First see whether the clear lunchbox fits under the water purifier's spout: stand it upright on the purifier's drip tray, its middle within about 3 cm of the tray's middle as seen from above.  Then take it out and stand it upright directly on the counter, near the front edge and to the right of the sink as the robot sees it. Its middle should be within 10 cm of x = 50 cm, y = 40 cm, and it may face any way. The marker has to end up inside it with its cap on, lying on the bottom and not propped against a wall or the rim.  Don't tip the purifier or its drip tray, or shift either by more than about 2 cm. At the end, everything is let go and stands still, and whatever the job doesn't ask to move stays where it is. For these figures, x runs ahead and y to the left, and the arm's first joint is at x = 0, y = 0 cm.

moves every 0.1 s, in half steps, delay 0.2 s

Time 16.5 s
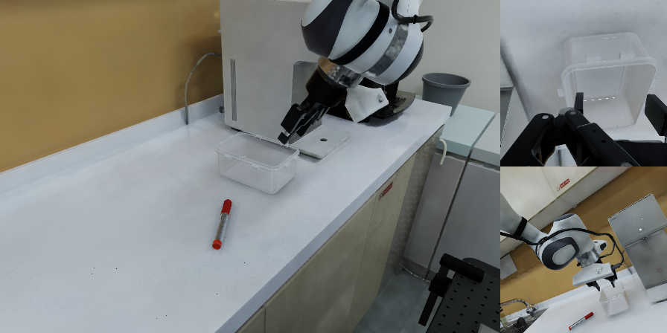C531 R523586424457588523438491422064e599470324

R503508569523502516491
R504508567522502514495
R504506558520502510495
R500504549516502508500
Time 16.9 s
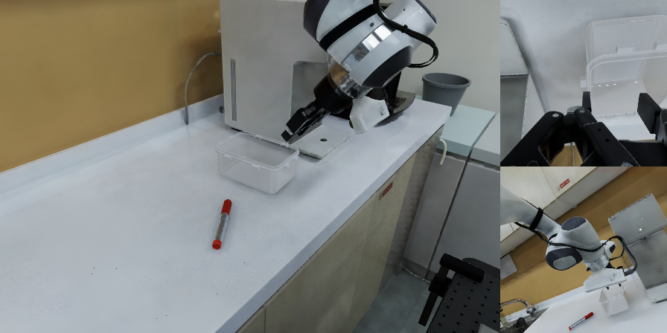C531 R525589433448579533438491422049e594471329

R496500534511500505500
R495496524507498504500
R494494517505498503500
R494492512504498504500
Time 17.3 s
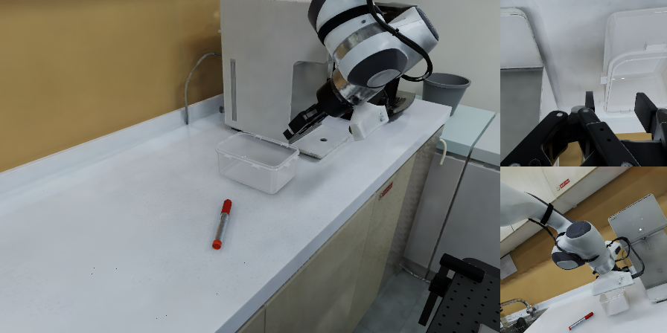C531 R526590438446575539436494423046e590472332

R496494512
R496494512
R497496510
R498498508
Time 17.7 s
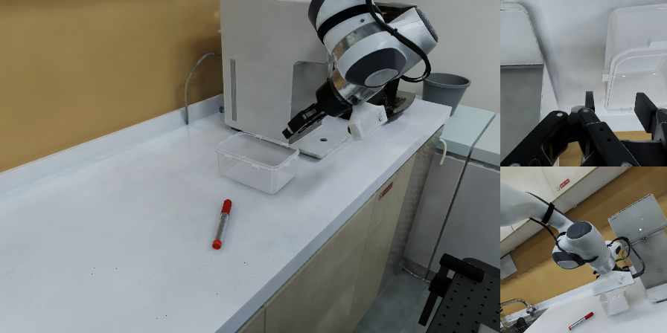C531 R526590439446574540436495423046e590473332

hold
hold
hold
hold
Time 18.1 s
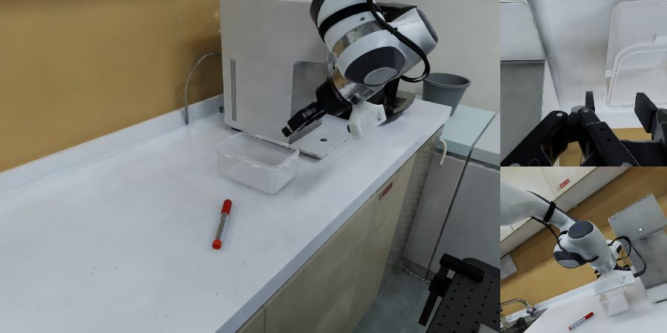C531 R525589440445573540437495422046e590473333

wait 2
R491512504500498500500
R478526512
R462546521498496499500
R451564531498494499500
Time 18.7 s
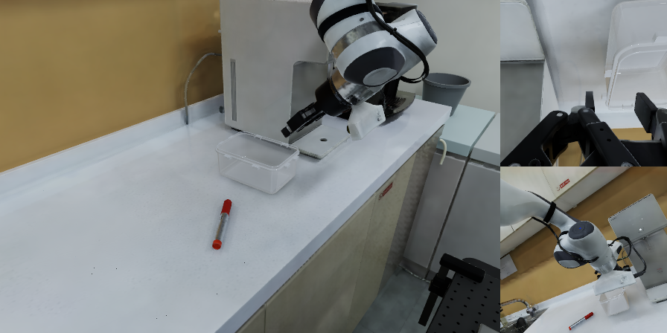C531 R525590440444573540437495422046e589473333

R447572534498494499495
R446574535499494497495
R455562531
R464548527499496497500
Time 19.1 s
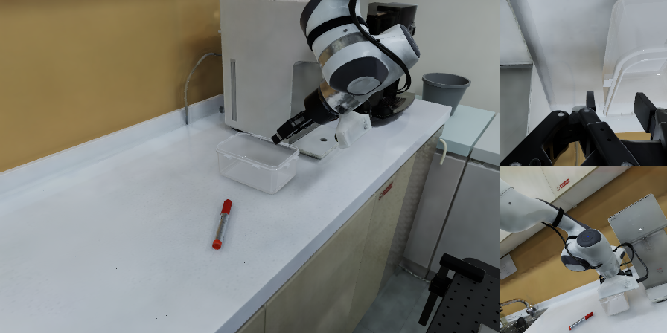C531 R518597443442572538440493420042e581477338

R477528520498498499494
R487514512500500500494
R495504506
hold
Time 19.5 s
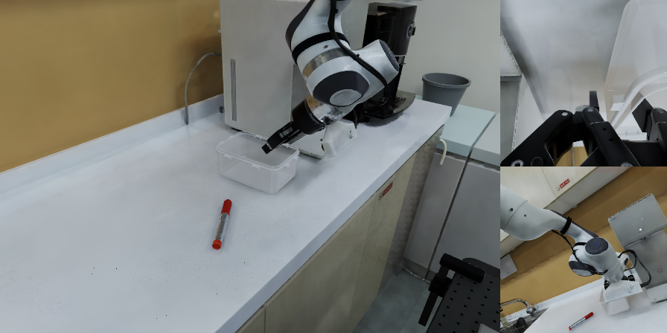C531 R514604446442573536442493419037e574481343

hold
hold
hold
hold
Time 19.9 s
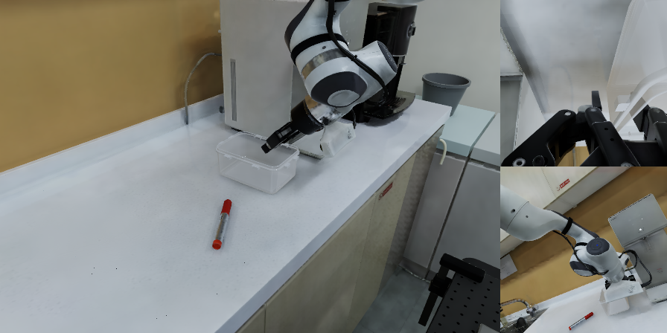C531 R513604447442573536441493419035e573482344

hold
hold
R503498499501500498466
R503498499501500498466
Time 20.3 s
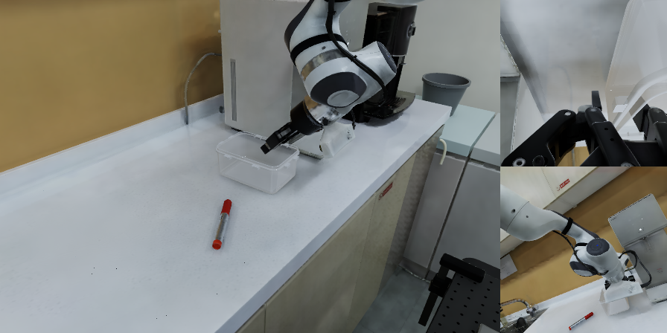C531 R513604447442573536442493419035e574482344

R503498499501500498470
R503498499500500500480
R503498499500500500490
R503498499500500500495
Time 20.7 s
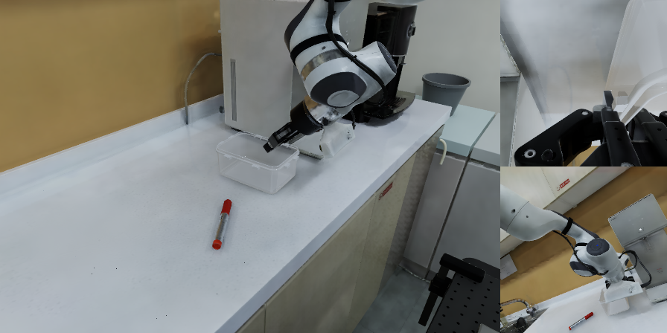C531 R513604447442573536442493419011e574482344

R503498499500500500495
R501498498500500500495
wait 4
R507476481496504496495
R514454464494510490495
R518436451488518489495
R519426440483524489495
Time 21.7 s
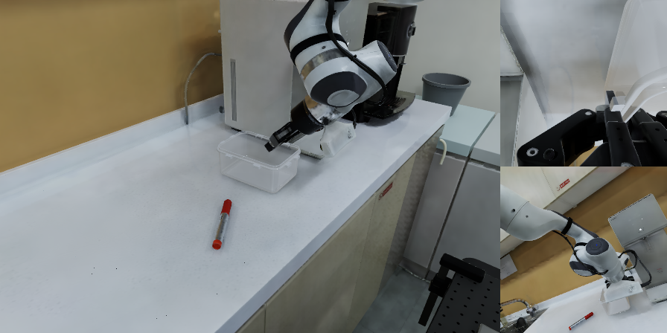C531 R514604447443574537441494420006e574481343

R518432442482528491495
R520446447483532494495
R520462456484532496495
R522474462484530496495
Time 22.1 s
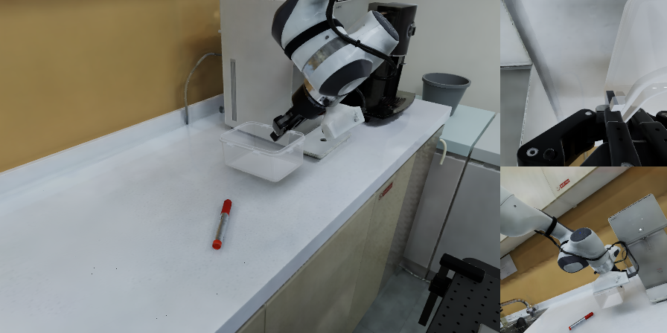C531 R517594443453579539432495427006e580477337

R521484468486528497495
R521486472486528497495
R519490476487526498495
R517490475487526498495
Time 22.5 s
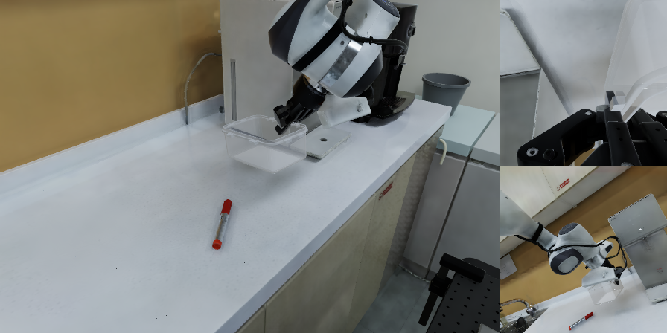C531 R520589440461583541422494438006e586474332

R517490475489526499495
R517492475489528499495
R520492474489530499495
R524492474487532498495
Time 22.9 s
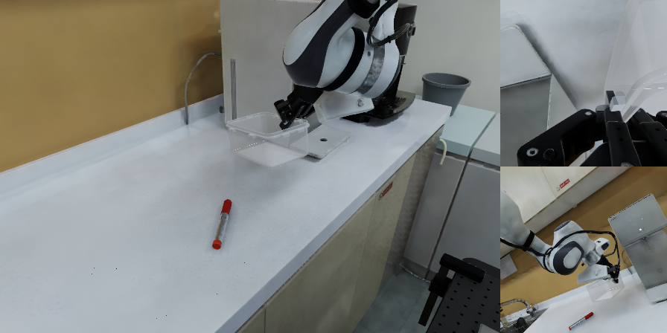C531 R522586439468585542415494447006e590472330

R535494475487538498495
R544494475486544497495
R553498471488550496495
R557500468491554495495
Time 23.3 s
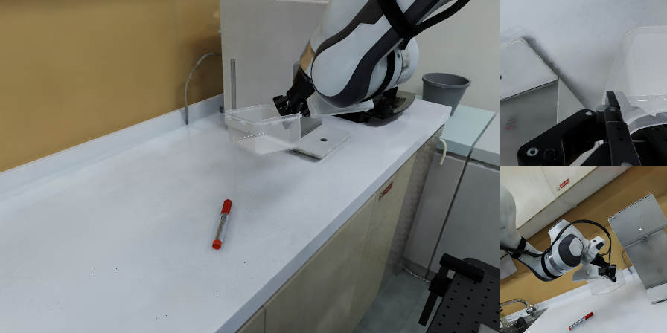C531 R523584437474586544409493459005e595471329

R563506465496558496495
R567512465500558496495
R574518466506560496495
R579524468511562496495
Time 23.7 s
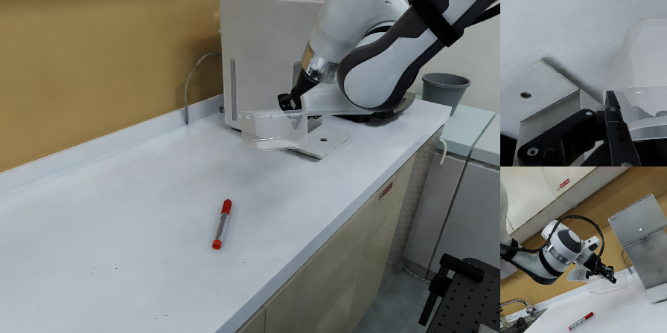C531 R529583433485587546402493482005e600470326

R591526483513568496495
R599528499519572494495
R612524532522576493495
R620522556524578492495
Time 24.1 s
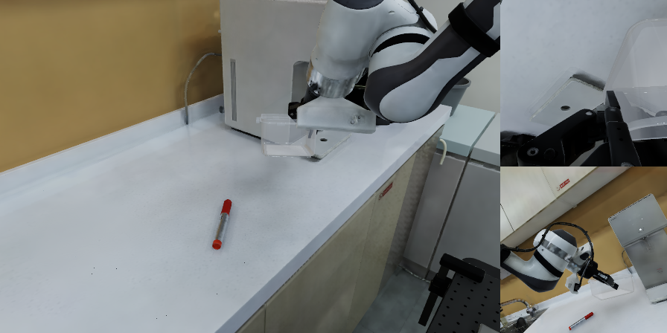C531 R538587429499585553401494509005e601470322

R619520585525574490495
R612520606524570488495
R588520605522558488495
R568520595518548491495
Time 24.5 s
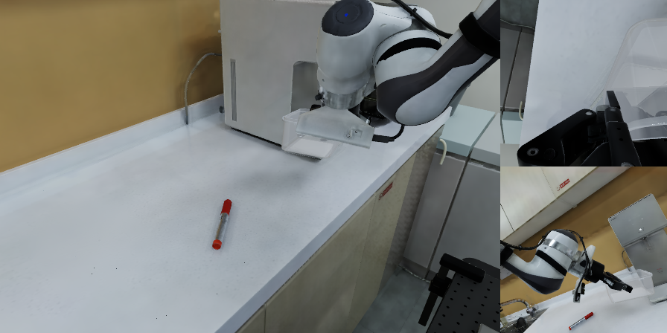C531 R554589434522580557410494543005e600470324

R542518568513532493495
R526512547510520494495
R519506530508512493495
R516502522506510492495
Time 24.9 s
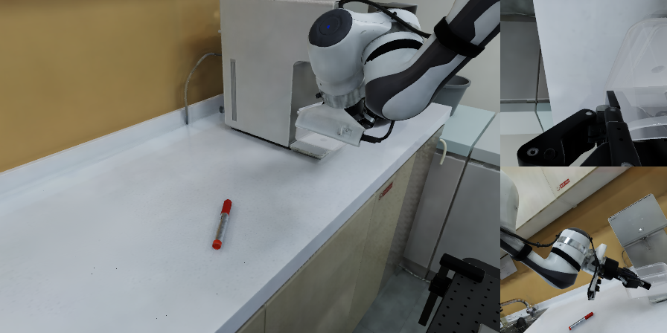C531 R563591444534576555420493559005e595471331

R518502518505508494495
R516502517505508494495
R511504514504506496495
R506504510504504497495
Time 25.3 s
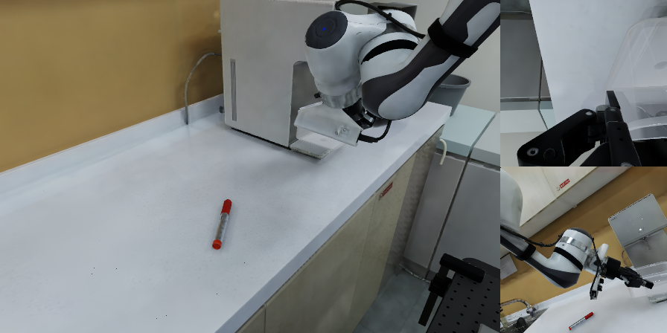C531 R564591446537575555421493561005e594472332

R504504506
hold
hold
hold
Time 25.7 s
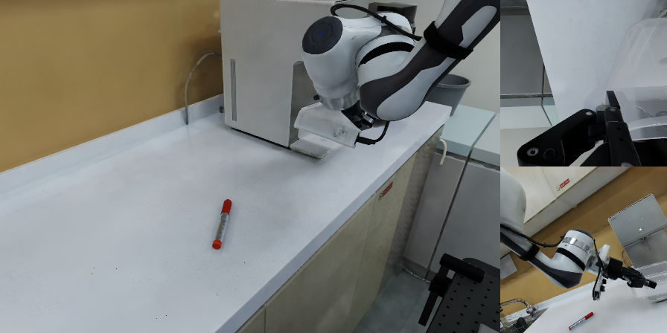C531 R565592447539573556423493563005e593473334

R499496497
R497498496
R497498496
R500498496
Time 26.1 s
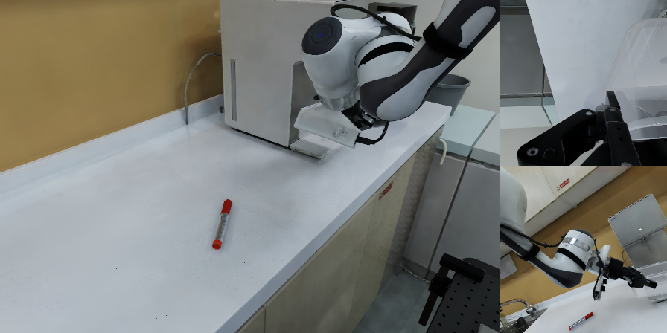C531 R565592448539573556423493563005e593473334

R502498496
R502498496
R502498496
R502498496
R502498496
R503506521504500496495
R506512546508500493495
R508528578513502488495
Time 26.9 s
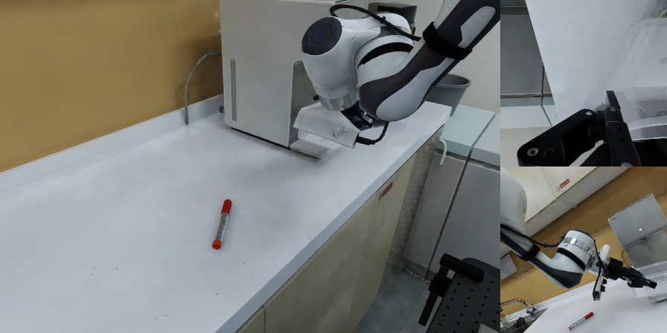C531 R565592448539573556423493563005e592473335

R507546606515502488495
R502556593510502489495
R498560571506502492495
R495552545
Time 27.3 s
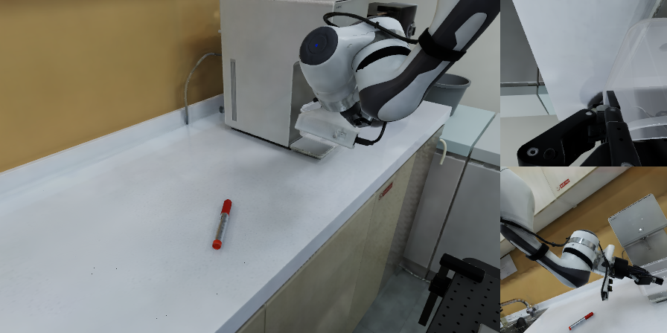C531 R567593456542567561422493562005e589475339

R494540529
R495526518
R497516514
R496512512
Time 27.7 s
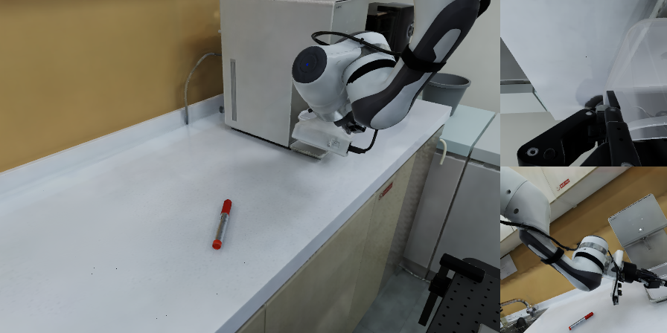C531 R567599461544565562422494563005e584479346

R497512510
R497512510
R498514508
R498514508
R499512506
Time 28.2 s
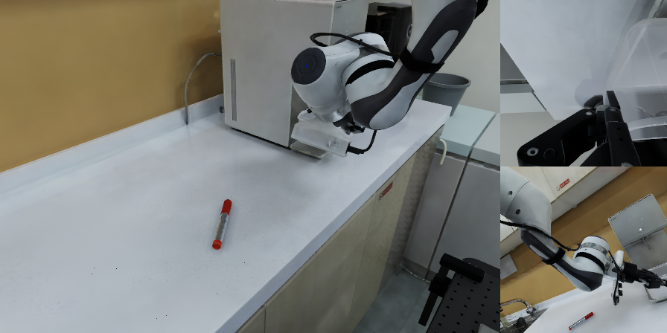C531 R567599462544565562422493563005e584479347

R500506504
hold
hold
hold
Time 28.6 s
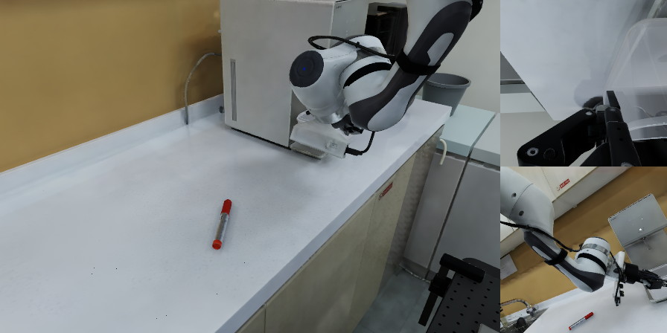C531 R567600463545564562422494563005e583480348

R501502498
R499502497
R499502497
R500502496
R500502496
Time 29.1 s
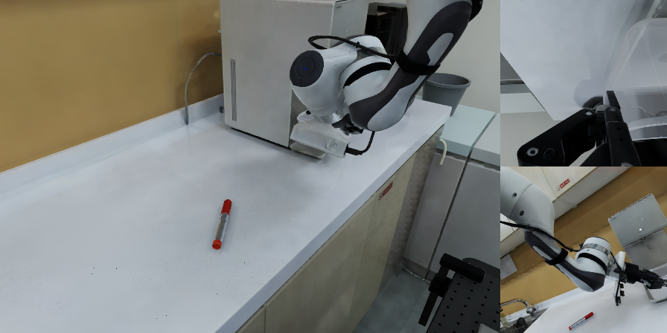C531 R567600463545564562423493563005e583480348

R500502496
R500502496
R500502496500500500530
R500502496500500500530
R500502496500500500527
R501500498500500500518
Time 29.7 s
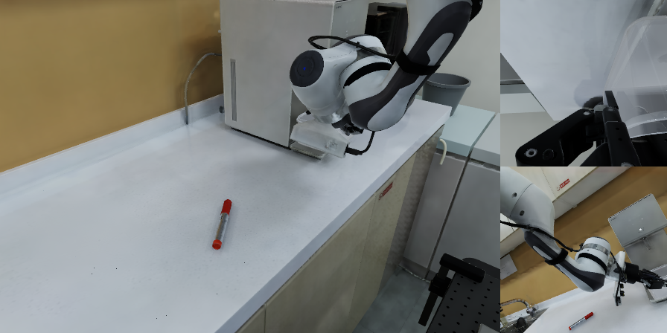C531 R567600463545565562423493563013e583480348

R500498500500500500508
hold
hold
hold
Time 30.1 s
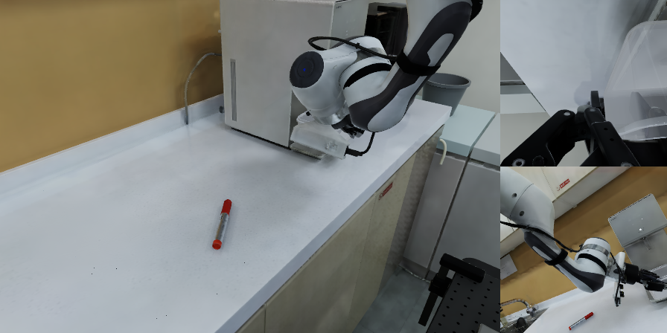C531 R567601463545565562422494563036e583480348

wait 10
R504492506495500506500
R508486511487500512500
R510484512485500512500
R512482511483498512500
R508486506487498509500
R504494502491498504500
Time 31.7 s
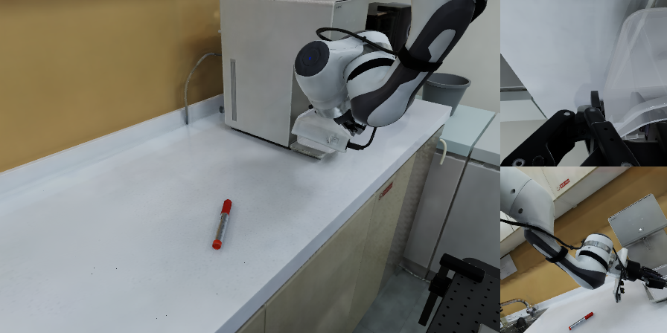C531 R567599464542569559423492564036e585480348

R499500497493498501500
R497504496493498501500
R497504496493498501500
R497504496
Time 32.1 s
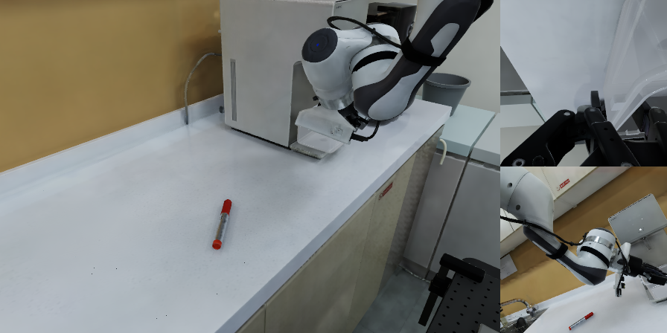C531 R568598465540572557423492564036e587479347

hold
hold
hold
hold
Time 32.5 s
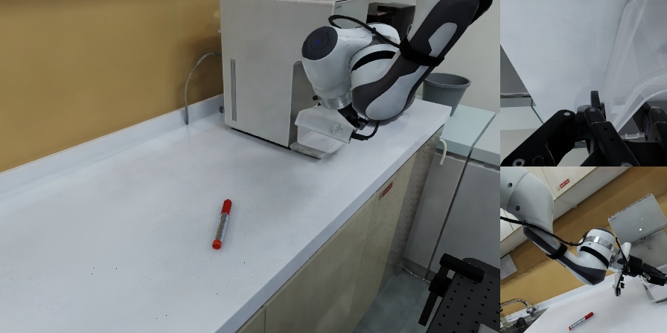C531 R568598465539573556423493563036e587479347

hold
hold
hold
hold
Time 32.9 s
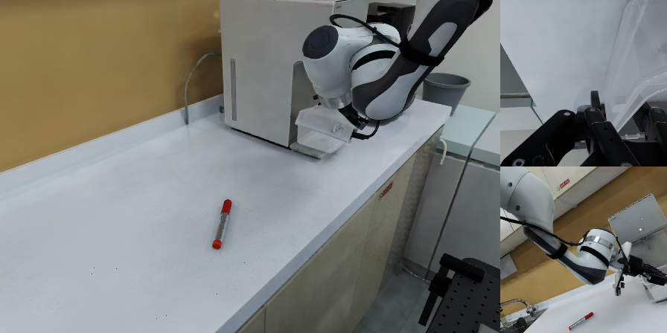C531 R568598465539573555423494563036e587479347

R500500500500500500465
R500500500500500500465
R500500500500500500469
R500500500500500500479
R500500500500500500489
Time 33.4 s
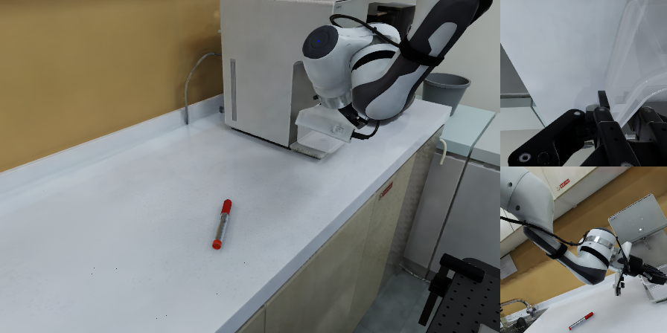C531 R568598465539573555423494563017e587479347

R500500500501500498495
R500500500501500498495
R500500500501500498495
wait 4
R501486494
R504472488
R488456449
R474444410
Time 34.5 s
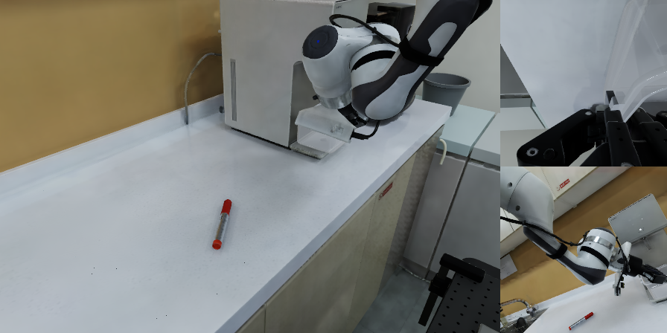C531 R568598465539573556423494563006e587478347

R454444365
R443448334500500500495
R431456322499496502495
R427464322501492503495
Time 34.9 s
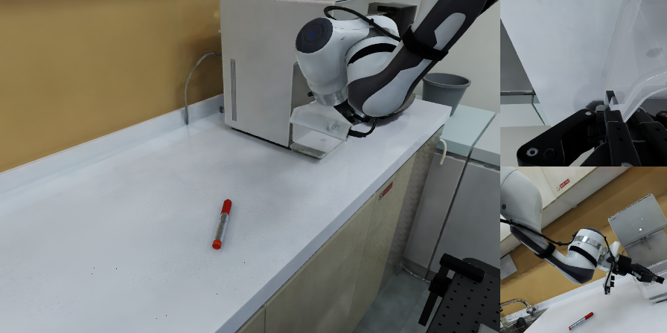C531 R564593458539573556422494562006e588476342

R421474332503484504495
R415480340503478504495
R408488350503472504495
R402490356504468502495
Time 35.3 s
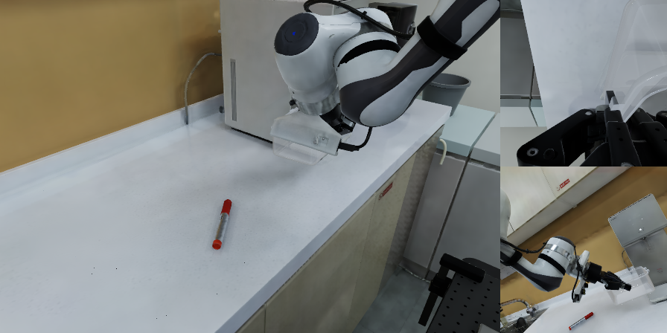C531 R549589435535573558417495556006e593471328

R400492362504466502495
R396494364501464503495
R394494368501464503495
R391494371500462504495
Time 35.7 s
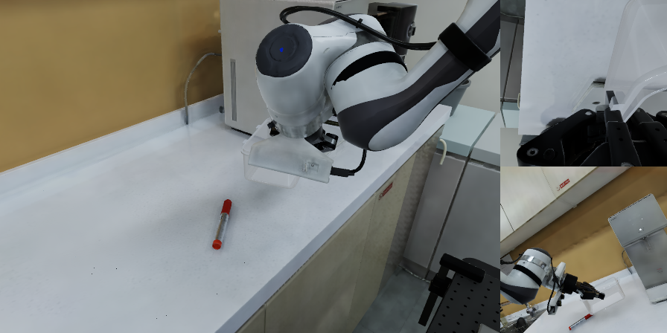C531 R530588411521573565407495536006e596470318

R386496371500462504495
R384498370499460506495
R384498370497460505495
R381498372497460505495
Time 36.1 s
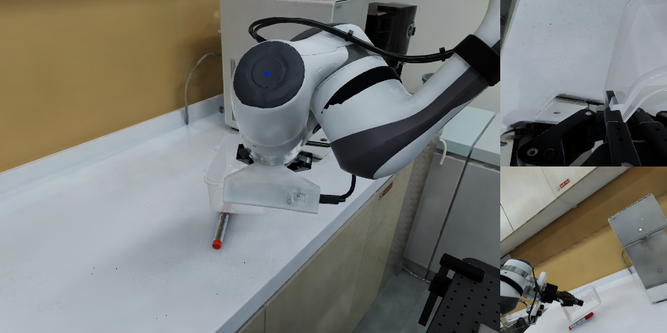C531 R512588391507572569401496515006e596470314

R375498374498460504495
R369502378498458504495
R365506378497456501495
R361508380497454501495
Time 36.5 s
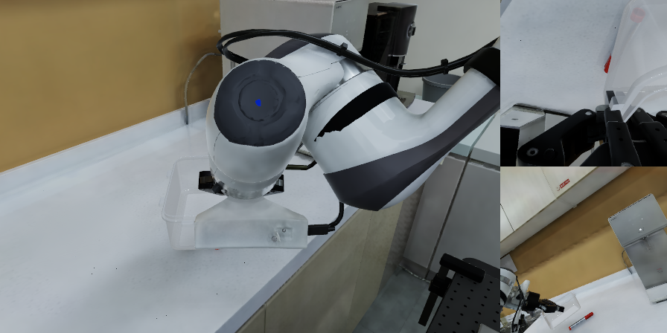C531 R495588371491572568400494493006e594470312

R358510381498454499495
R357512380498454499495
R364534388498458499495
R373556397497462501495
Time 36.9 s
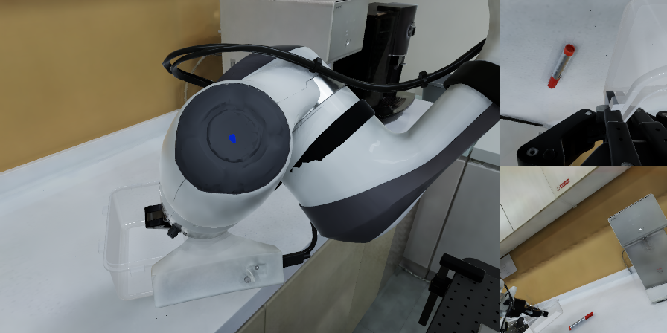C531 R477588352476573564404494471006e588471313

R403578426497472501495
R430594453496482503495
R455586475496492503495
R469572486496498504495
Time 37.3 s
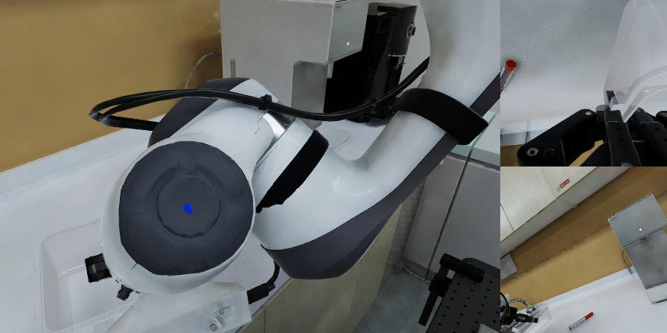C531 R463594338465573559412496453006e577474316

R475542492497500505495
R478520495496502507495
R481504497499502506495
R486502497499502506495
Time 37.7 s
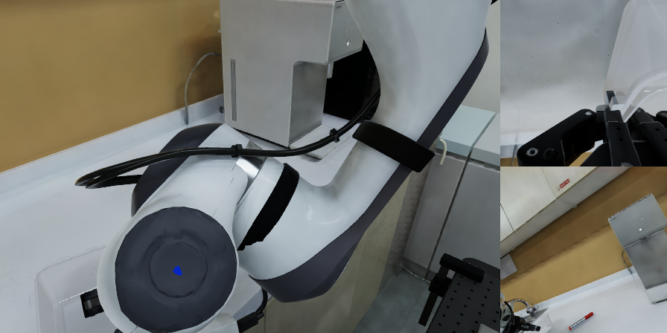C531 R460604336465574557413496451006e569478320

R487502498499502506495
R488502496499502506495
R490504497
R492504498
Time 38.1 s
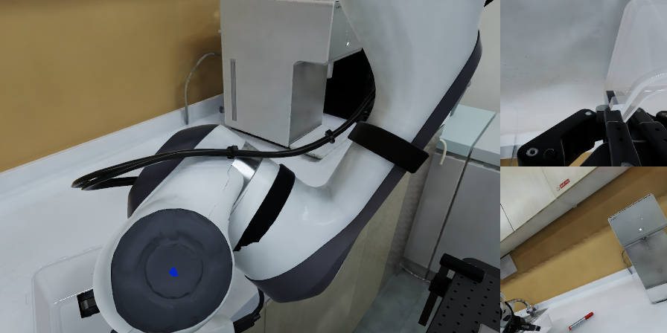C531 R459604336464574557413495451006e568478320

R496502498
hold
hold
hold
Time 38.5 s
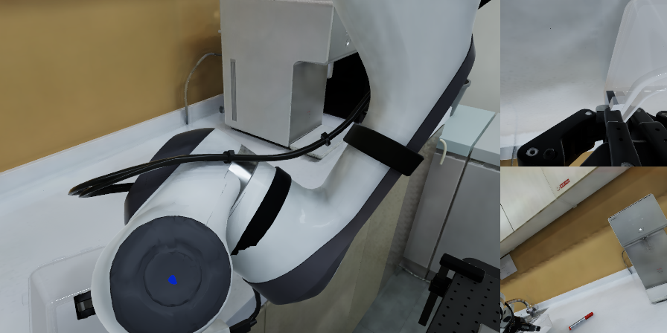C531 R458605335463573557413493452006e567479320

hold
R500500500500500500535
R500500500500500500535
R500500500500500500532
R502500501500500500522
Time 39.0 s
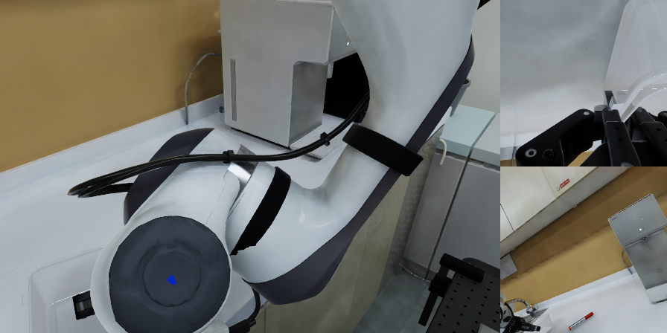C531 R458604335463573557413493452014e567479320

R503502499500500500513
hold
hold
hold
